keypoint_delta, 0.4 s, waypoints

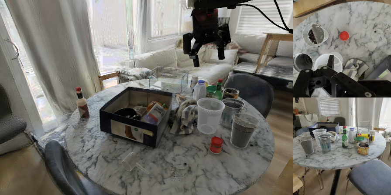R 194 150 516, 21 97 -16, -94 15 -32, 88. Camera 507, -1 46 89, 100 3 0

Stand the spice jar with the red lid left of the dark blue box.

R563594479475512467468501582
